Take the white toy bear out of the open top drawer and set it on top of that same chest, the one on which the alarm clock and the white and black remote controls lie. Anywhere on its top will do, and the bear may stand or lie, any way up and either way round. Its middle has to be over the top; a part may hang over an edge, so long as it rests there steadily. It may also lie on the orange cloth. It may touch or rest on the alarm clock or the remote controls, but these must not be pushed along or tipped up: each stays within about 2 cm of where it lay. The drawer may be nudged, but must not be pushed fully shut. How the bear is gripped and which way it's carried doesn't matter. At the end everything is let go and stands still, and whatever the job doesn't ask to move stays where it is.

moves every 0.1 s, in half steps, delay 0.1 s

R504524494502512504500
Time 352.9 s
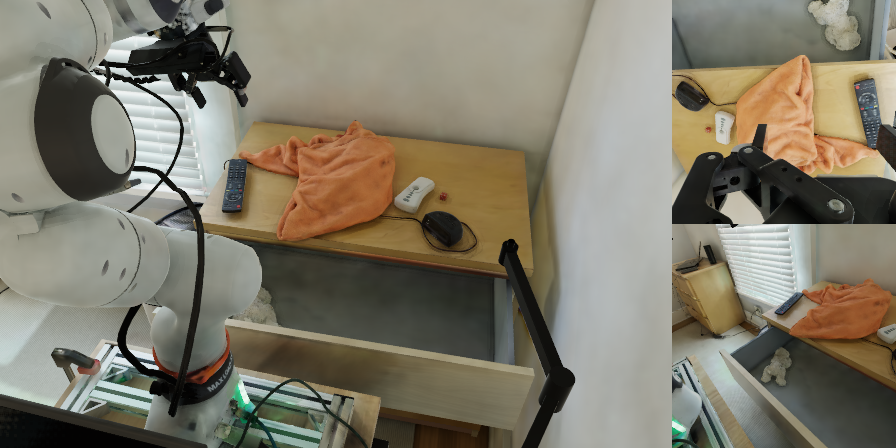C541 R451632487529595515408523532087e429570357

R509548485502522506500
R516586476505540511500
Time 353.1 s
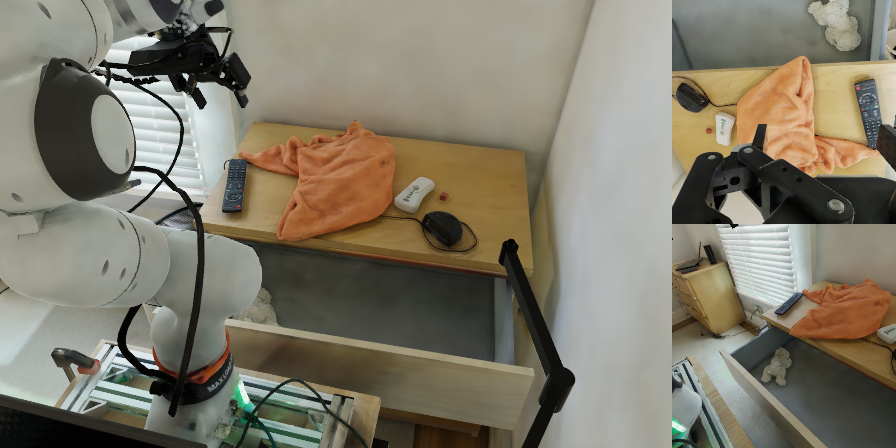C541 R451633487528595514409522534087e429570357

R521612472506552515500
R527640465508566518500
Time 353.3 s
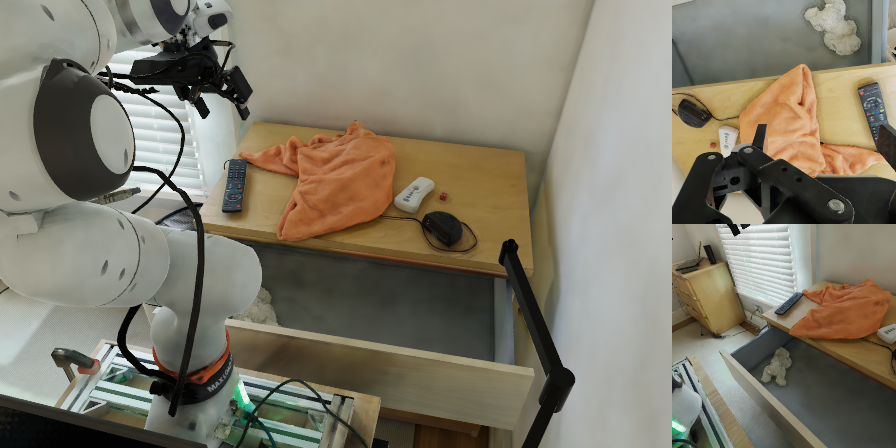C541 R452639485527596512412520542087e428570357

R530658462507574521500
R531670459505580524500
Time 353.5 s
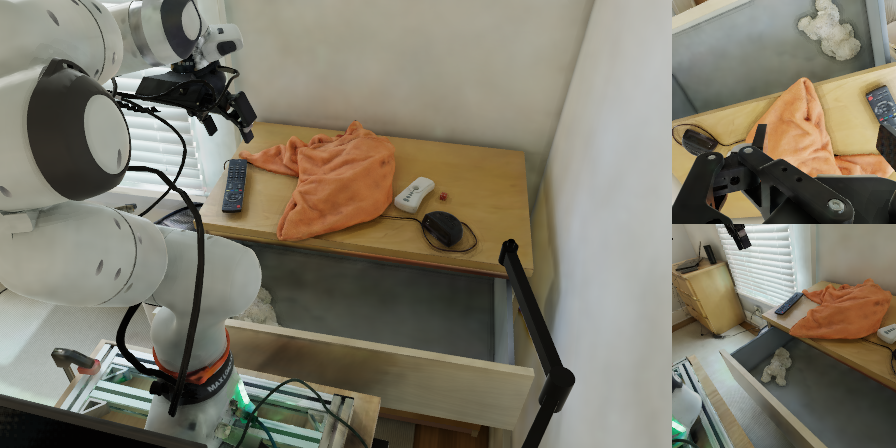C541 R454650482523597509419515556087e427570358

R531674461504582524500
R529674464502584525500
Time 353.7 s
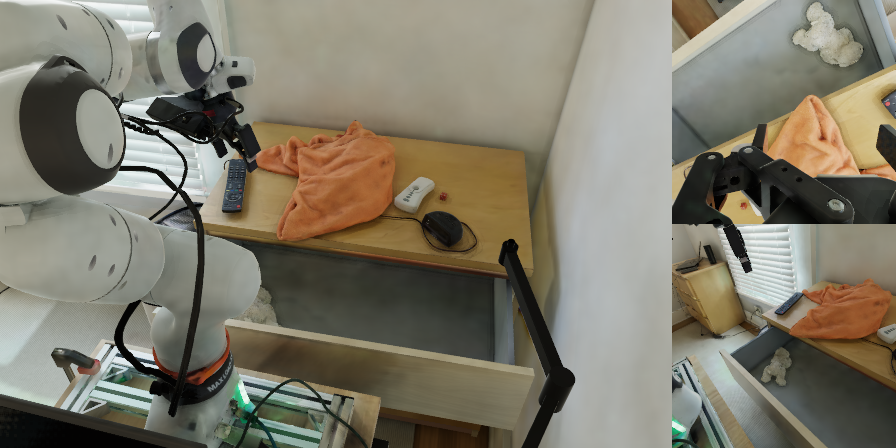C541 R456662479519598505430509571087e426569360

R526674470500586526500
R524678475499586524500
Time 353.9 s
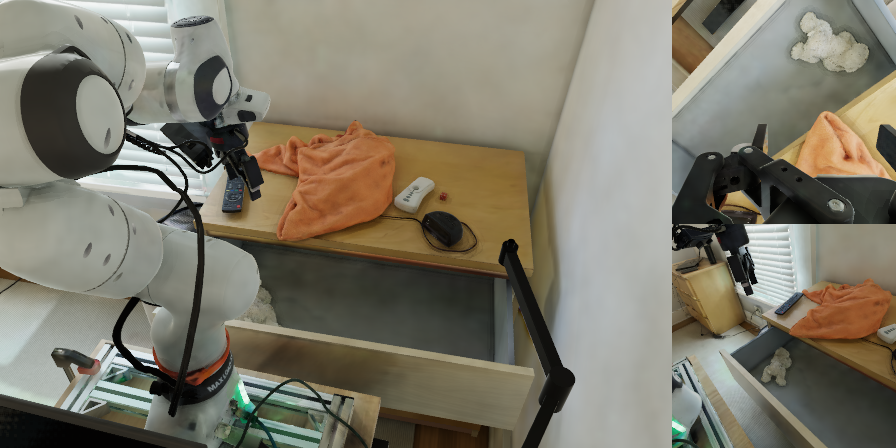C541 R458675475513599502446505584087e426567365

R523682477499586524500
R521688483500588520500
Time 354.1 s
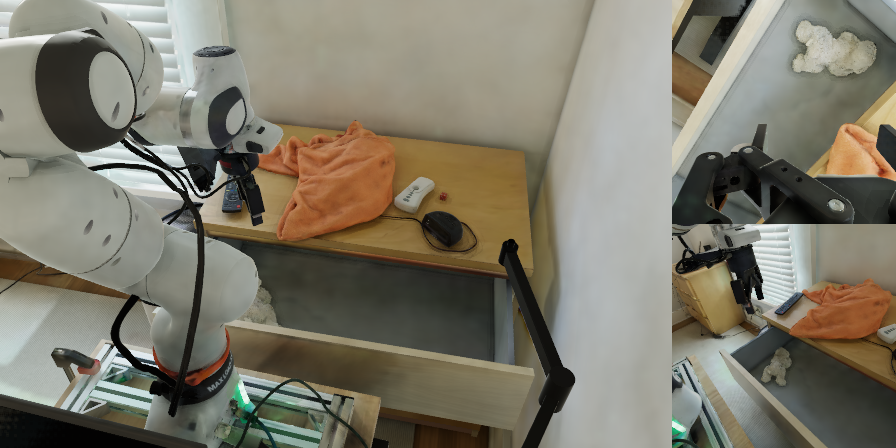C541 R460688473507600501465502594087e427564374

R519692488501588517500
R516698496502588514500
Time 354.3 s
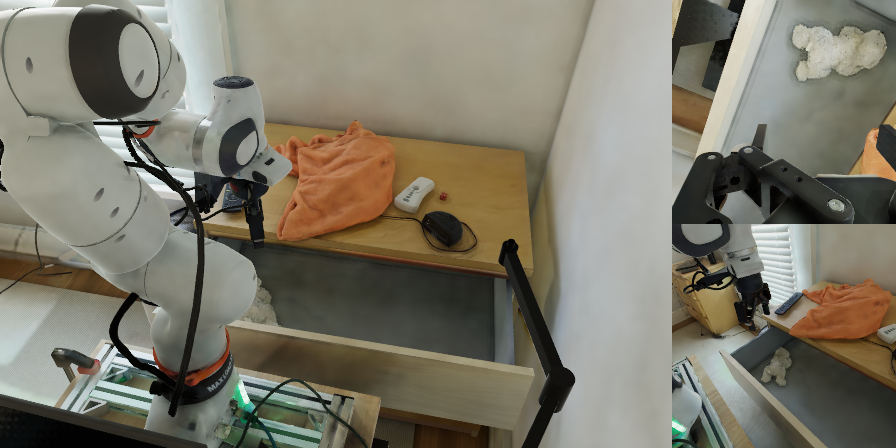C541 R462701471502600501485499599087e432561386

R509702501505590513500
R503702512505588513500
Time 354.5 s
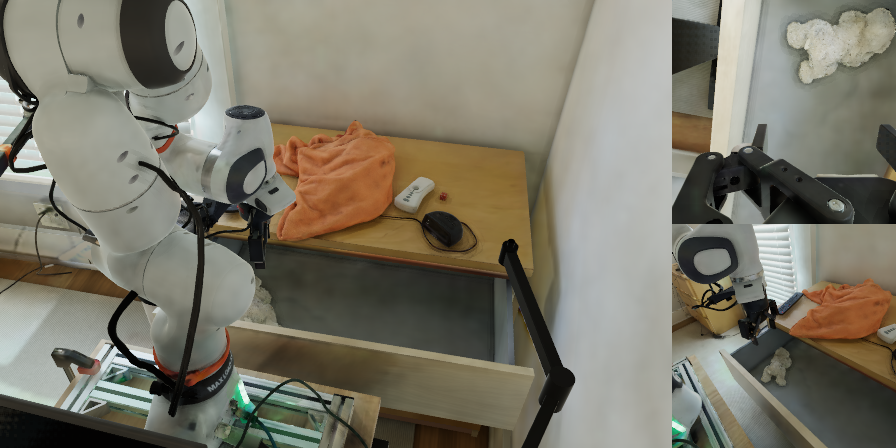C541 R464714470501600503507497600087e440561401

R499700518508584514500
R496680528506572515500
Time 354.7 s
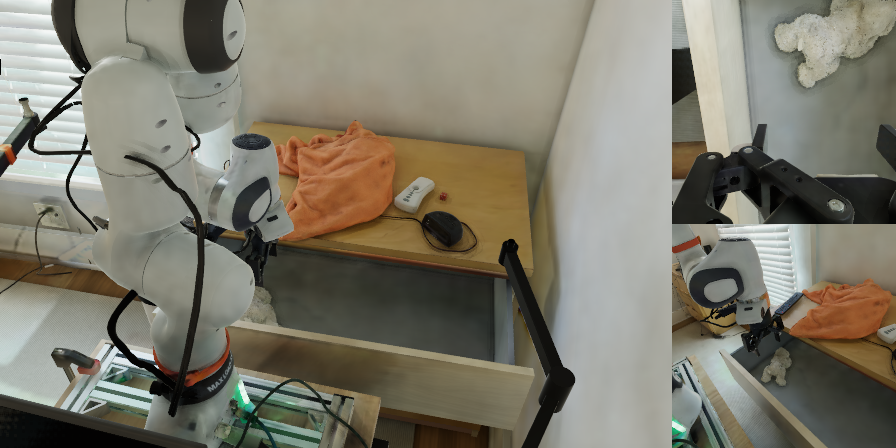C541 R464723470500600505523495597087e448563414

R496662536505564513500
R498628538505550511500
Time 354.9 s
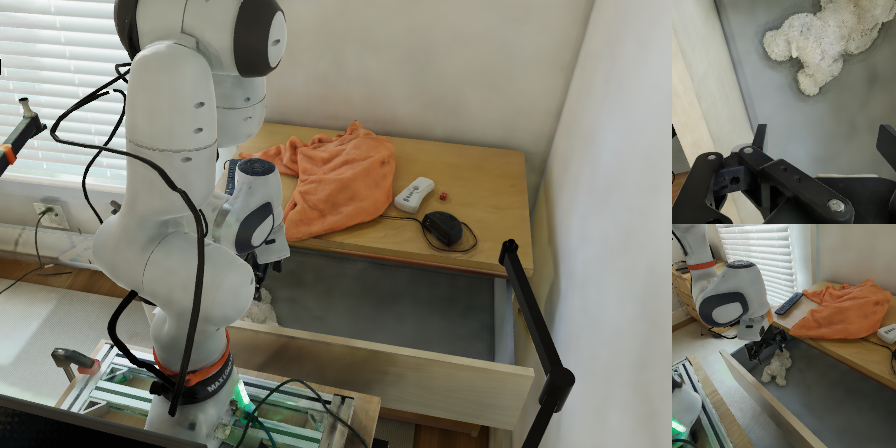C541 R464738471497600508544494589087e460573433

R502598536504540509500
R505562528502528506500
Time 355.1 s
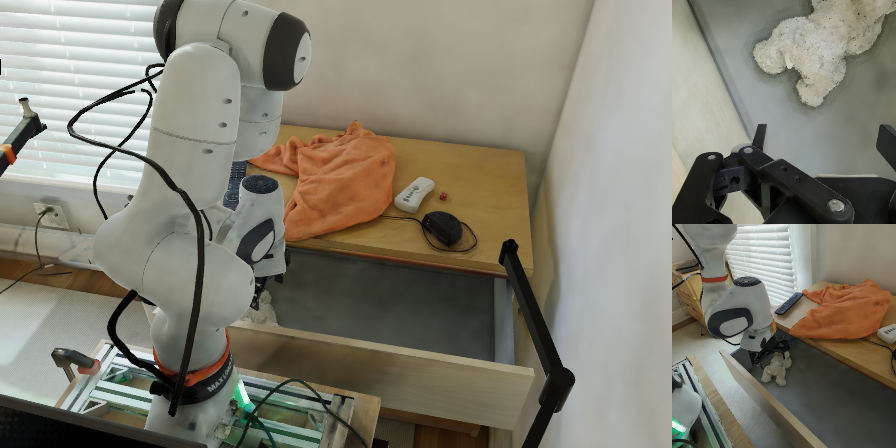C541 R463746472496600508553495585087e466580442

R505534522502518504500
R503512518503510501500
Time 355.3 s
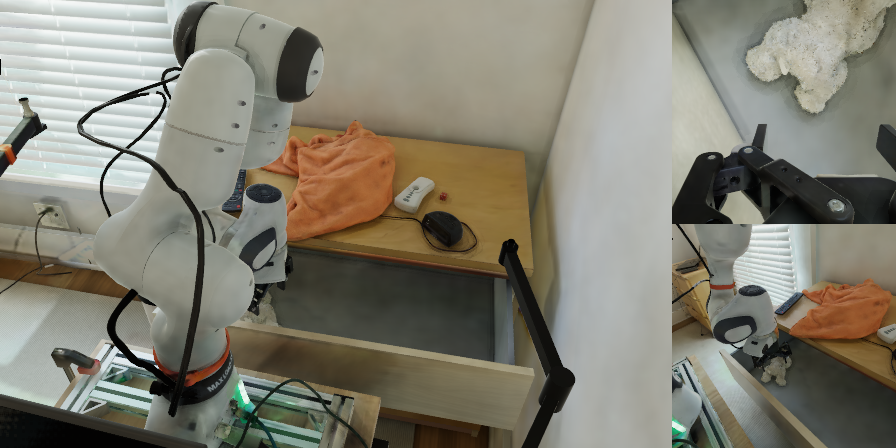C541 R463752473494599509559496580087e470587448

R504502514503508501500
R504498509502506499500
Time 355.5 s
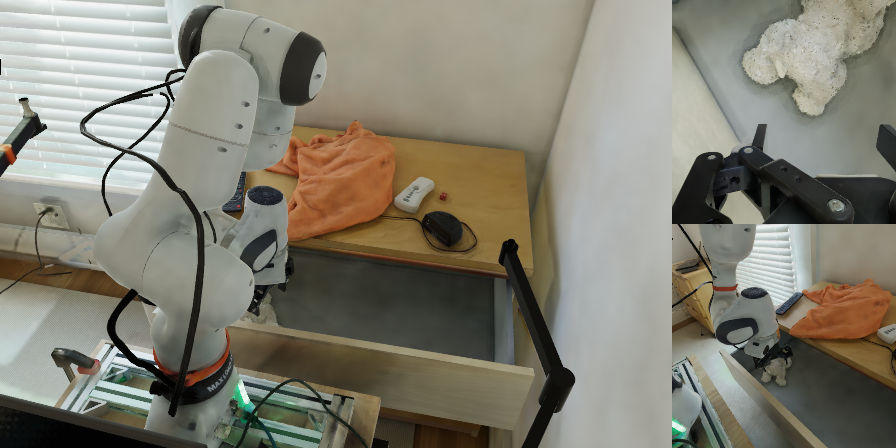C541 R463754474494599509560496580087e471588449

R503498507502506499500
R500498506
